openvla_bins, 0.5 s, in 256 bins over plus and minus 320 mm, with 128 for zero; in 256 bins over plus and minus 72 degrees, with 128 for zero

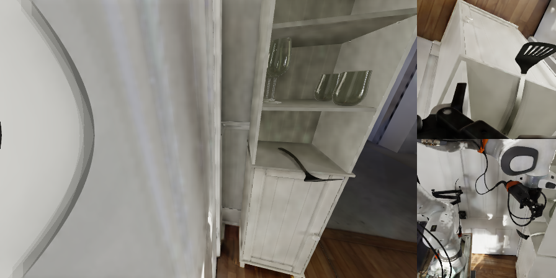R 529 -117 264, -11 88 47, -97 1 -25, 88. Camera 704, -3 -92 -38

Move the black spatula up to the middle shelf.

121 138 133 123 123 95 255
